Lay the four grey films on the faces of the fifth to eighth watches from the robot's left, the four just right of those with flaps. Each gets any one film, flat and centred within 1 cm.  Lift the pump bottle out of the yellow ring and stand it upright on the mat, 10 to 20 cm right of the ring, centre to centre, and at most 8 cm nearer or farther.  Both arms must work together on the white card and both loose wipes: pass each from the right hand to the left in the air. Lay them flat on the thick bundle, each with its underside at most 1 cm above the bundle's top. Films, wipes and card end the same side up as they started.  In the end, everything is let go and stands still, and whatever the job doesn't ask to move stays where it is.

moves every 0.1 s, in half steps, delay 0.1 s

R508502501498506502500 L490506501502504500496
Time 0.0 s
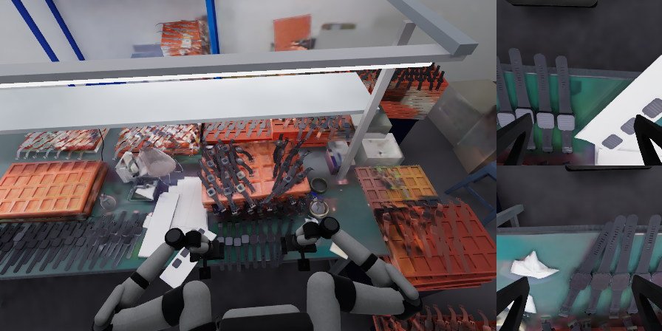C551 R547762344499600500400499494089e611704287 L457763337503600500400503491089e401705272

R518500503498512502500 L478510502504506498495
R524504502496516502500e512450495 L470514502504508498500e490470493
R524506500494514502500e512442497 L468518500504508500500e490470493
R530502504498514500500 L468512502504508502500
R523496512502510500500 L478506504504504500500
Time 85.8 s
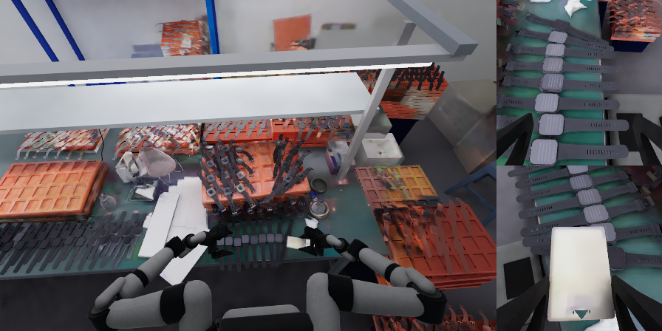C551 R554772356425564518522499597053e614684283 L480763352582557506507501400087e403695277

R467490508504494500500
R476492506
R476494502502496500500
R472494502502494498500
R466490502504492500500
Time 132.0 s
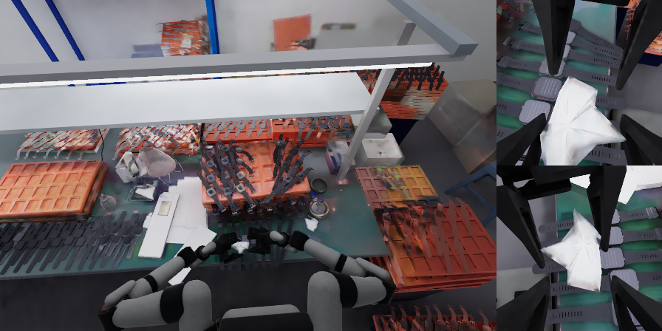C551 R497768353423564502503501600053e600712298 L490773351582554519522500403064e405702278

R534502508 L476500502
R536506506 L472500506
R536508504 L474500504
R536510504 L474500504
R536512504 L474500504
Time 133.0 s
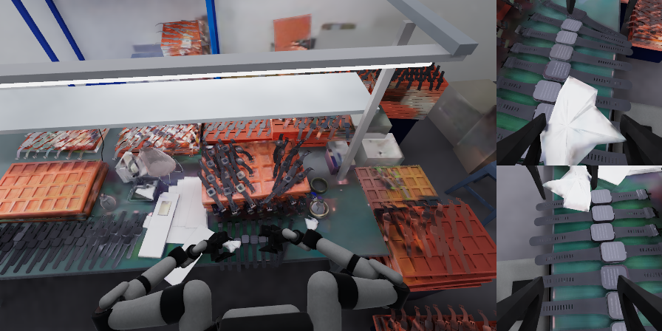C551 R510768356423564502502499600064e606705294 L480772352582555520523501403064e403698276

R538512505 L476502504500492500500
R536510504 L474500506500494500500
R536508504 L474500506500494500500
R534508504 L476502504500494500500
R532508506498508498505 L474502504500490500500
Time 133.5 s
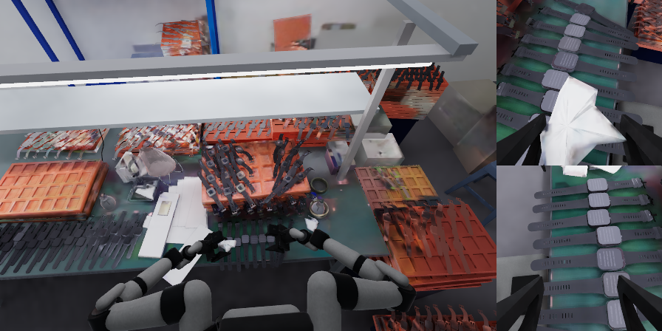C551 R518769357423564502502500600064e608702292 L475772353581554523527500404064e402696275

R528508506498514498505 L470502506500486500500
R526508506500518500500 L466500506500486500500
R524504504500518500500 L468500506500488500500
R524504504500516500500 L468502506502488500500
R522504504500516500500 L466502506502486502500
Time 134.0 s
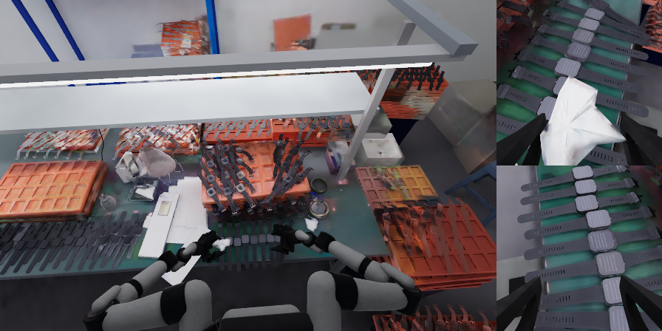C551 R524771358424564511514500599068e610699289 L468772354578554531537500407064e401693273

R522504504500516500500 L464502505500486502500
R522504504500516500500 L468500504500486500500
R524504504500518500500 L470500504500486500500
R522504502500516500500 L468502504500488500500
R520506499498516500508 L468502504500488500500
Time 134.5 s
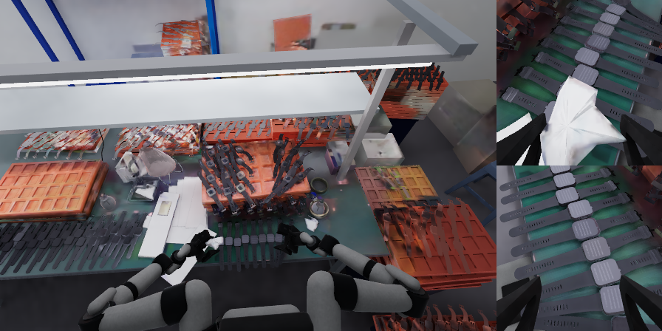C551 R529771360426564522528499596068e611695287 L461772356574554540547501412064e401690272

R522506502498516500508 L466504504500486500500
R522506502498516500505 L466504504500486500500
R524506502500518500500 L466504504498486500500
R520504499500516500500 L468504504498486500500
R520504499498516500505 L468504504500488500500
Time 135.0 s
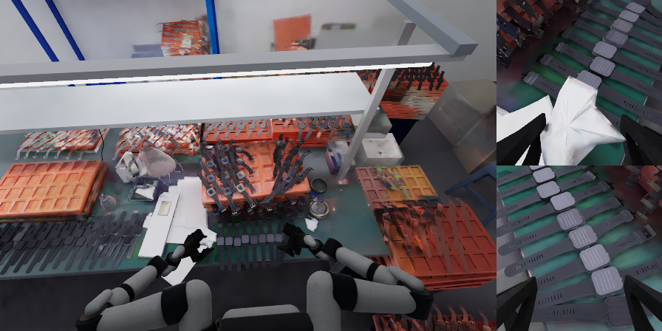C551 R534772360430564532541500591075e612692286 L453772357569554547556500417064e400688270

R522504502500516500505 L468506504500488500500
R522504502500516500500 L466508504498486500500
R522506500498518500500 L468506506500486500500
R520504501500516500500 L468504506500486502500
R520504501500516500505 L468506506500486500500
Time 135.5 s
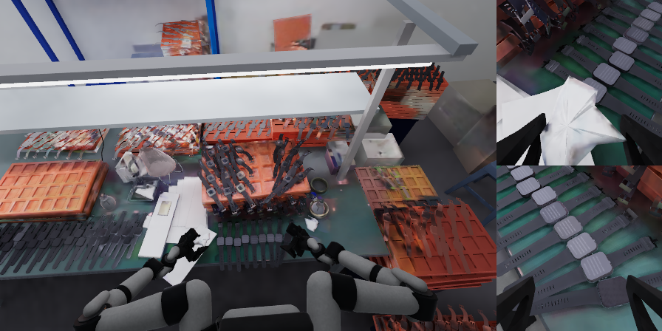C551 R539772361436564542554500584079e613690284 L446772359564554555565501424064e400687270

R522506502498518500505 L468506506500486500500
R522506502498516500500 L468506506500486500500
R522504502500516500500 L469504508500488500500
R522504502500516500500 L467506508500488502500
R522506500498516500505 L467506510498486502500
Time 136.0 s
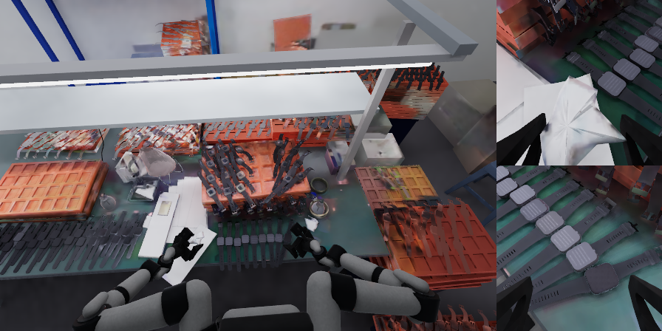C551 R544773362442564550565500576083e613688283 L439773361558554561572500431064e400686269

R522504502500518500505 L469504512500486500500
R522504502500518500500 L467506512500486500500
R522506502498516500500 L467506514500486500500
R522504504500516500500 L471504514500488500500
R522506504500516500500 L471504514500486500500
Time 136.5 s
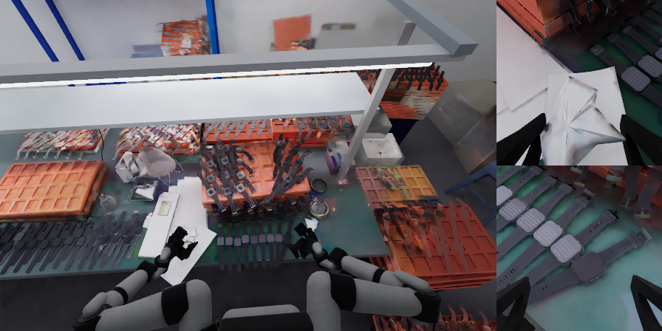C551 R549774363450564558575500566087e613687283 L432774364551554567579500439064e400687269

R524508502498516500500e496492504 L471504514500486500500
R526508504498518500500e496492504 L471508514500486500500
R527496520504518498500 L471508514500486500500
R518486525506516498500 L473508514500488500500
R521502513502516500500 L473506514500488500500
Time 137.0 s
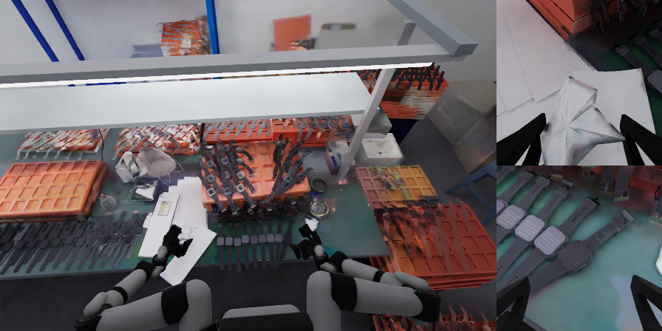C551 R554776363458565564584501554087e612686283 L425775367543554572586500448064e400688270

R521504512500518500500 L471506514500486500500
R523506512500518500500 L471506514500486500500
R523506512500518500500 L471508514500486500500
R523506512500518500500 L473508514500486500500
R521508510500516500500 L473508512498488500500
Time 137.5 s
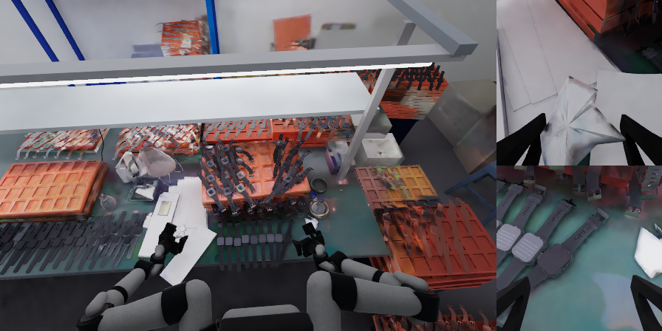C551 R559776366468565569591500542087e612687283 L418776371535554577591501458064e400690271

R519510511500516500500 L473506512498488500500
R521510512500518498500 L471504514500486502500
R521508513500518500500 L471504516502486500500
R523502518500514502500 L473506516500486500500
R510484527506512496500e454440561 L483504509500492500500
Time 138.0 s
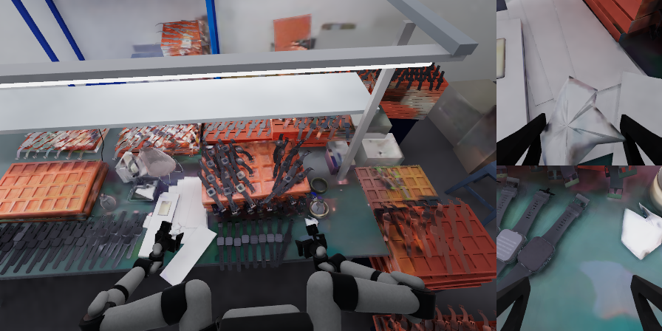C551 R564780365476567571595503530087e610688286 L411777374527554580595501468064e401692271

R508486527506514494500e415412602 L485504507500492500500
R512486533509514491500e389404625 L477504512500488500500
R530464562515514483500e394414615 L469504516500486500500
R553454578520516477500e407428592 L471506514500486500500
R543456575517514483500e432454561 L473504514500488500500
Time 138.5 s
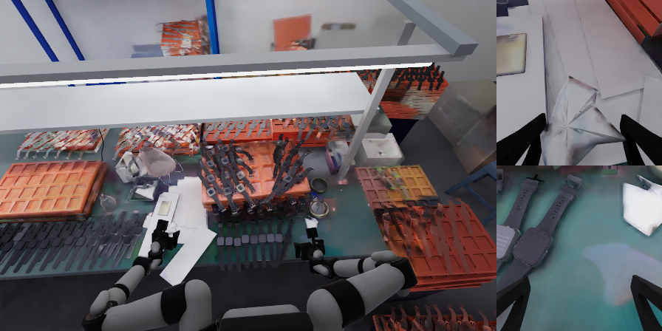C551 R565784364485569571599506516087e598679301 L406778377519554582597501477064e401694272

R508470559512512495500 L475506514500488500500
R496498530504512500500 L473506514500486500500
R509510517500514498500 L471506514500486500500
R513504521502516498500 L471504514500486498500
R508500525502514500500 L473504514500486500500
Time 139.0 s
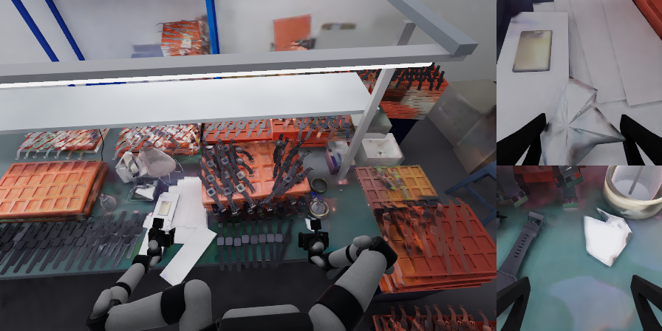C551 R571782373498565576600500502087e587674311 L399780380510555583599501487064e402697274

R506498524502514500500 L475506514502492500500
R511502521502516498500 L475508516
R505504520502512498500 L473506516
R503502520502510500500 L479510513
R511502517502512500500 L483510511
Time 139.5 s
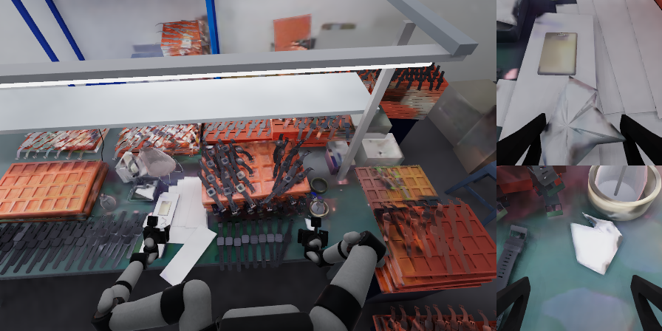C551 R573783377507565576600500491087e582675315 L392781383506554584600501493064e403701276

R509502517502512498500 L485508511
R503504512500510498500 L487506509
R501508512 L491508507
R507508515 L493510508
R509510513502504500500 L493512508
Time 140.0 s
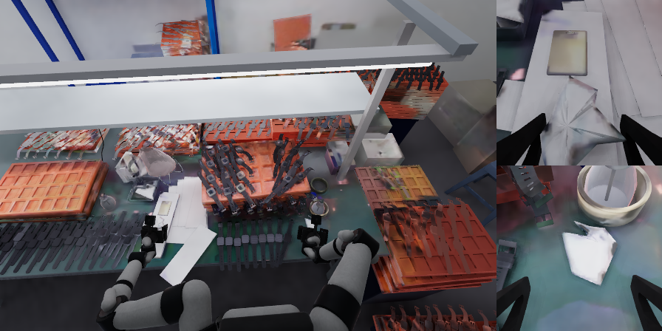C551 R574784380514564575599499483087e579676317 L388783385506554584600500493064e404704278

R503516508 L493510508
R503514508 L496510506
R503510508498502500500 L496508506
R499510510 L496508504
R499508510500502502500 L496508504
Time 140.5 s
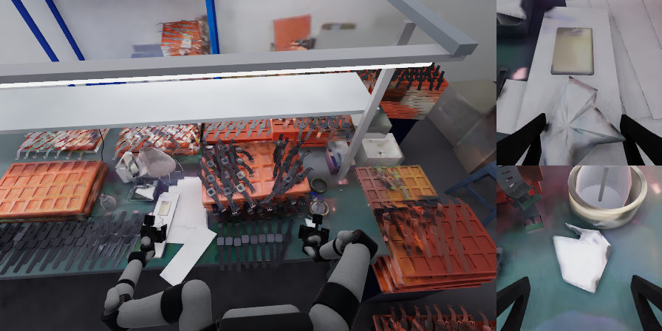C551 R576786382515564575598499481087e579679317 L386785387506554584600500493064e405707279

R502510506 L496508506
R502512506500502500500 L496508504
R503510508 L498506504
R499510508500502502500 L496506506
R499510508 L496508506
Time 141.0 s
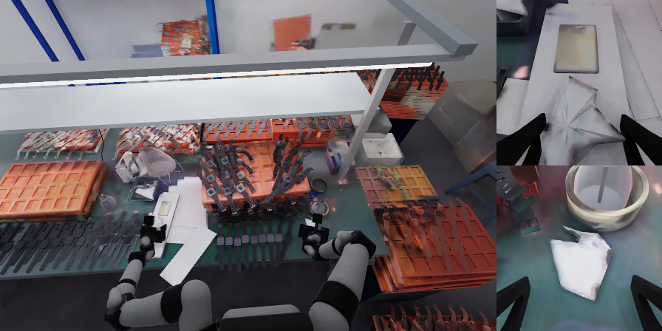C551 R577788384516564575598499480087e579681318 L385787387506554584600500493064e406709280

R504510506498504500500 L498508504
R506510506 L498506504
R501508508 L496506504
R502506504 L498504504498500500522
R498504502 L500500504500500500522
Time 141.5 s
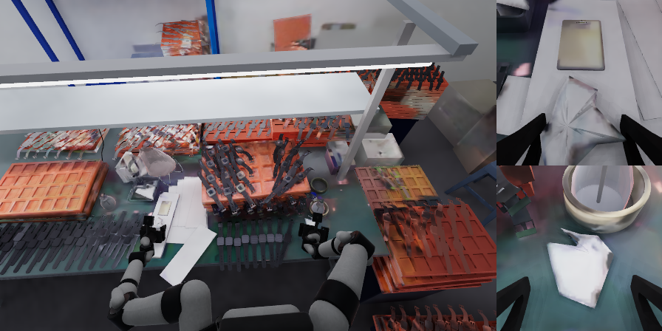C551 R578789385517564575598499479087e578683318 L384789388506554584600500493068e407711281

R498504502 L502500502500500500513e500508494
hold
L504504498
L502506496
L502504498
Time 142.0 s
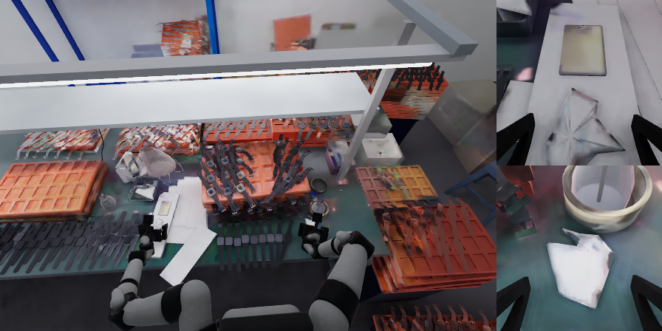C551 R577790386517564575598499479087e578683318 L384788389505553584600501493084e407712281

hold
hold
hold
hold
hold
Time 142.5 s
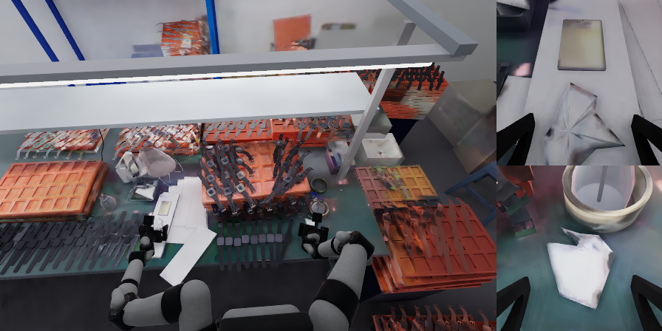C551 R577790386517564575598499478087e578684318 L384789388506554584600500493084e407712281

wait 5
R500502504502500500495
R502504506502498500495
R502504506
R500504506500496500495e515510493
R498506506500496500495e517514491
R508510499
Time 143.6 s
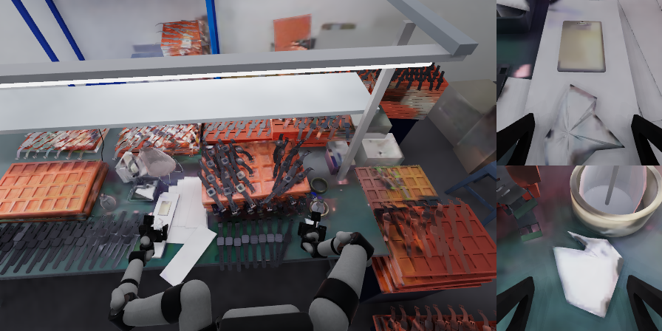C551 R575790388514564576598501481079e579685318 L384789388506554584600501493084e407712281

R519512493
R510510497
R506508498
R506504498
hold
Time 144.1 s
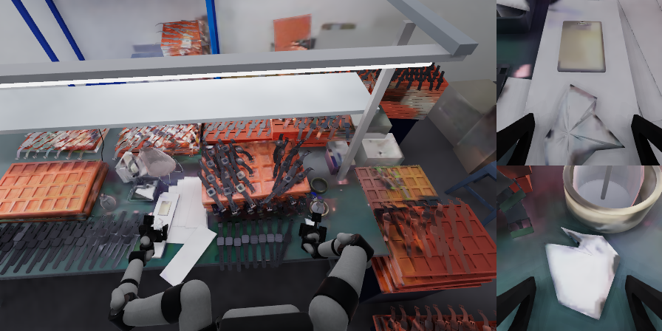C551 R578793387516564575598500480077e579687318 L384789388506554584600501493084e407712281

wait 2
R500498498500498500495
R500498498500498500495
R500500498500500500495
R500504498
R500504500
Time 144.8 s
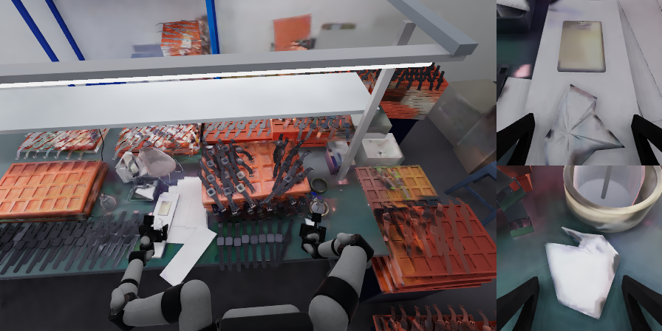C551 R578793387516564575598499480071e579688318 L384789388506554584600501493084e407712281

R500506498
R502506500
R500506500
R500500500
R500500500
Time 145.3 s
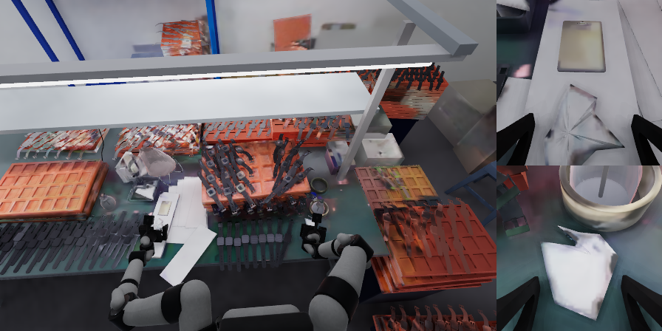C551 R578794387516564575598499479070e579688318 L384789388506554584600501493084e407712281

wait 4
R498502500500500500495
R498502500500500500495
R500502500500500500495
R500502500500500500495
R500502500500500500495
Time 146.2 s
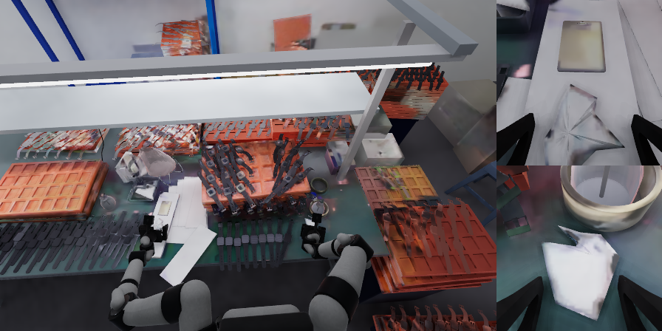C551 R578794387516564575598499480063e579688318 L384789388506554584600501493084e407712281

R500502498500500500495
R502502498500500500495
R502502498500500500495
R502502498500502500495
R502500498500502500495
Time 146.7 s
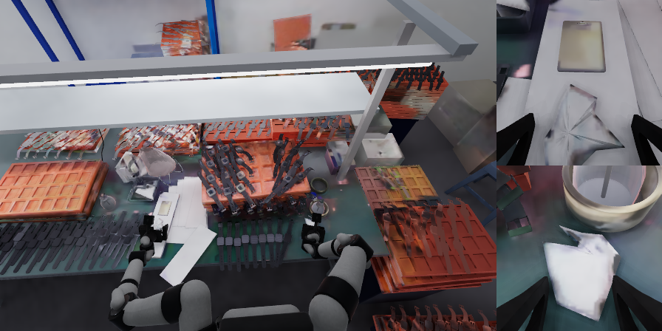C551 R578794388516564575598500480054e579688318 L384789388506554584600501493084e407712281

R502500498500500498495
R500500498500500500495
R500500500500500500495
R500500500500500500495
R500500500500500500508
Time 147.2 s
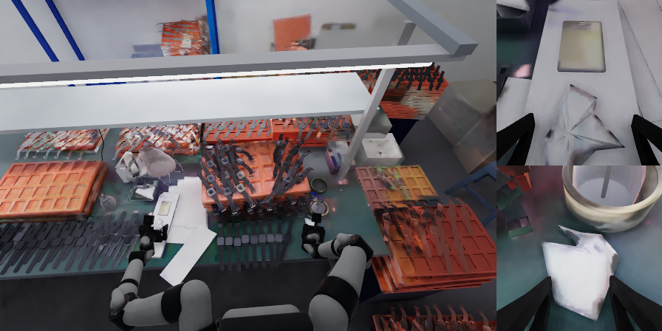C551 R578794388516564575598500480049e579688318 L384789388506554584600501493084e407712281

hold
hold
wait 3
R500494498 L498490502
R500486496 L496478504
R495474492 L502464500
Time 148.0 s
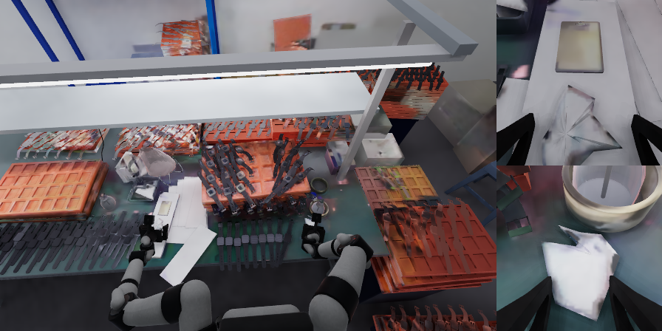C551 R578794387516564575598500480049e579688318 L385789389506554584600500492084e407711280

R495464488 L505454492
R483450487502492500500 L517444483
R469442486504482500500 L522438475500502502500
R463446479504472500500 L528446476500512502500
R468454476504466498500 L529454482500522502500
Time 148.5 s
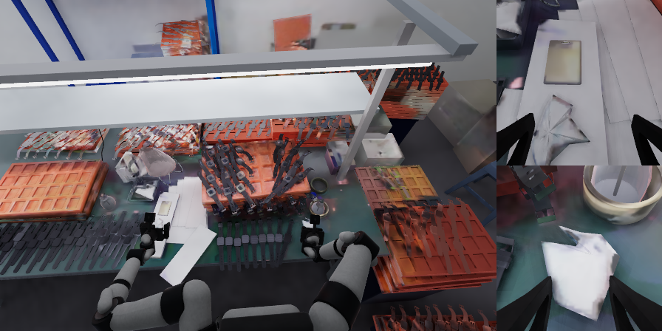C551 R572787381509566575599500489049e581679316 L390777385509554584599500490084e402700276

R468456474504462500500 L539464483500526502500
R464456473502462502500e537464464 L545464483500526502500
R475464478502470500500e534472466 L537472487500522500500
R487470485502480500500 L525478492500516502500
R483476487502480500500 L521482491500514502500
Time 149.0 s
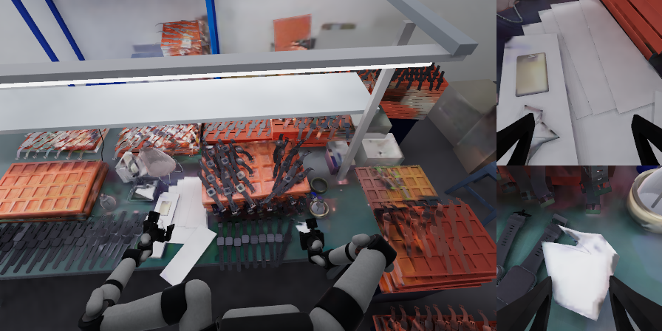C551 R565779373487565575598499518049e586671310 L400769381524555580596500471084e400691272

R477474488502478502500 L527484492500514500500
R481478487502482502500e528490472 L525486492502514500500
R483480489502484500500e532494470 L527488490502516500500
R489484487500486500500 L529490490500514500500
R487492481498486500500 L527490490500514500500
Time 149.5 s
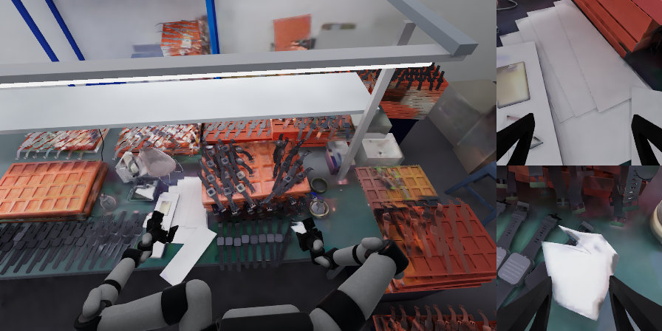C551 R560774371474564572594499535049e591668305 L406766379533555577592500460084e400688271

R483488485500484500500 L527490492500514500500
R478482492502484500500e522496475 L525492490500514500500
R476484492502482500500e528500472 L529494490500514500500
R483490489500486502500 L531496490500514500500
R483498481496484500500 L531496490500514500500
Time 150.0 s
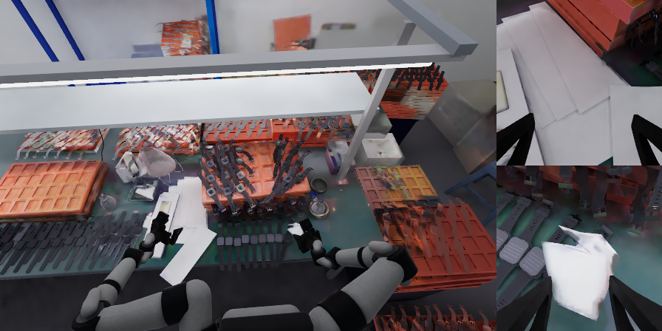C551 R555771368465564568588499547049e594667302 L413765377542555572586500449084e400686271

R477492488500484502500 L527494490500514500500
R474488494502484500500e517504483 L527494490502514500500
R470488496502482500500e519508481 L527496490502514500500
R477496490500484502500 L531498488500514500500
R481504483496484500500 L531498488500514500500
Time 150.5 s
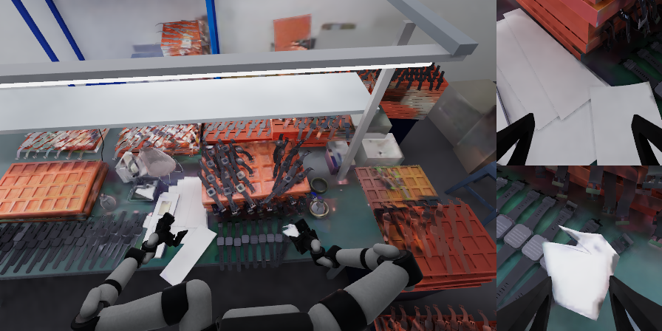C551 R549770366455564563581499559049e596667299 L420765374550555567580501439084e400685271

R477498490498484500500 L529498490500514500500
R472496494500484500500e508506495 L527496490500514500500
R470494498502482500500e508508495 L529496490500514500500
R472494496500484502500 L533496490500516500500
R477502488498484500500 L531498490500516500500
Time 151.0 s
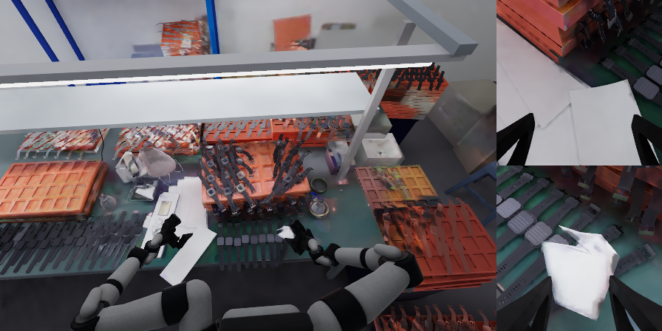C551 R544770364448564556572499569049e597669299 L427765372557556560572501430084e400685271

R474498494500484500500 L531496490500514498500
R472496496500482502500 L533496492502514498500
R474498498502482500500e502506502 L535496492502514498500
R474498498502482500500e502506502 L535496490500514498500
R472498494500484500500 L535496488500516500500
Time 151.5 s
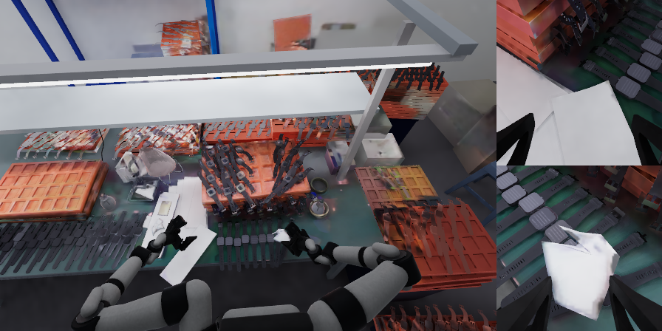C551 R538771363440564548562499579049e597669300 L434765369564556553563501423084e400686271

R476500492498484500500 L531498490500514500500
R472498494500482500500 L531498492500514498505
R474496498502482500500 L533498490500514498505
R472496498502482500500 L535496490500514500500
R472496498502482500500 L535496490500516500500
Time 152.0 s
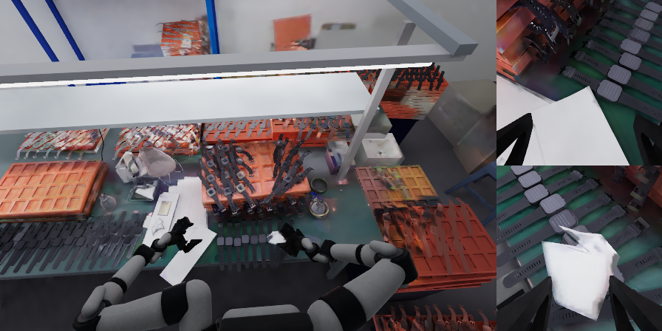C551 R532772360434565538551501586049e596670302 L441765367569557545554501416088e400687271

R472492500502482500500 L533498490500514498500
R472492502502482500500 L531500490500514498500
R472492502502482500500 L533498488500516500500
R472492502502482500500 L533498490500514500500
R472492502502482500500 L535494492500514498500
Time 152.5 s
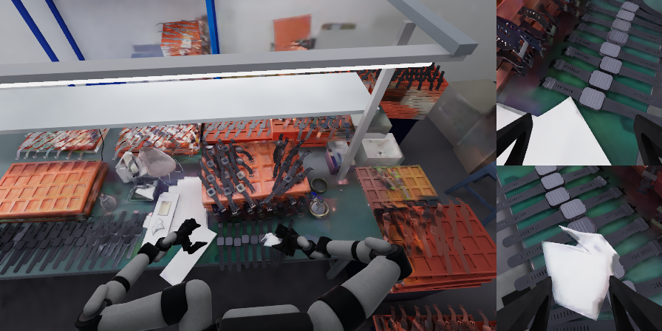C551 R526772359429565528539501592049e594671305 L448765364574557536543501410088e400688272

R474490502502484500500 L531498490498514498500
R472490502502482500500 L531498490500514500500
R474492502502482500500 L531496492500514500500
R472492502504482500500e495506508 L533496490500514500500
R472492500504482500500 L533496490500514500500
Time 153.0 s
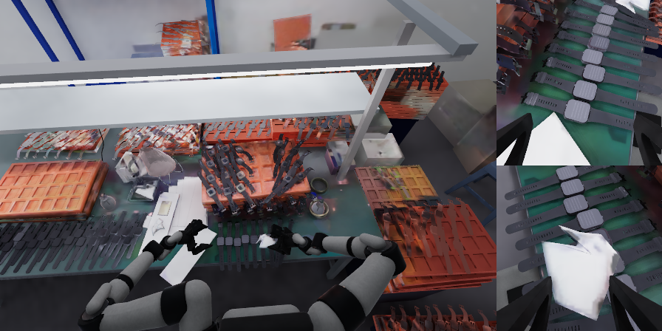C551 R520771358426565519525501597049e591672308 L455765362578557527532501405088e401690273

R474498494500484500500 L531498490500514500500
R477504490498482498500 L531498490500514500500
R474500494500482498500 L531498488498516500500
R472498496500482500500 L533498488498516498500e502520504
R472496496500482500500 L533498490500514498500e502522504
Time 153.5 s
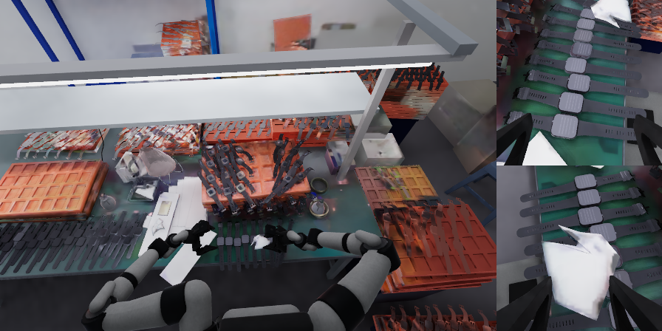C551 R514771357424565508512501599049e589673310 L462764359580557517520501402088e401693275

R474496498502484500500 L531500490500512498500
R474496496502484500500 L531504486498512500500
R472496496502482500500 L531502488498512500500
R472496496500482502500 L533498488498514500500
R472496496500482502500 L531498490500514500500
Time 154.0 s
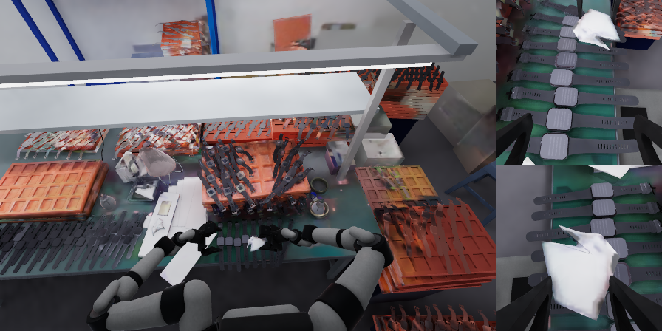C551 R509771356424565498498501600049e586674313 L469765357582557508509500400088e402696276

R476496496502484500500 L529496492500512500500
R480496497502488500500 L523498492500508498500
R480496497500494502500 L519498491500506498500
R480496499 L517500491
R478496498500496500500 L519500491498506500500
